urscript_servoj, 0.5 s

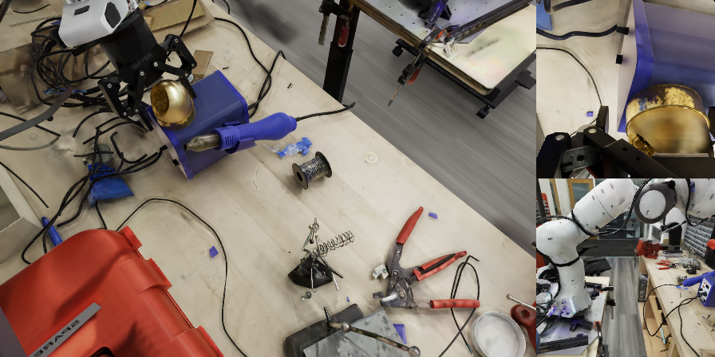R joints -7 55 1 -57 25 106 -109, 766 17 146, -3 42 -91, -100 -7 0, 88. Camera 901 413 653, -30 -34 -89, -74 67 -1
servoj([-0.1223, 0.9531, 0.0218, -0.9881, 0.4448, 1.8439, -1.9000])
rq_move(0)

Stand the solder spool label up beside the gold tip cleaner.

servoj([-0.0846, 0.8369, 0.0048, -1.0388, 0.3556, 1.8032, -1.9446])
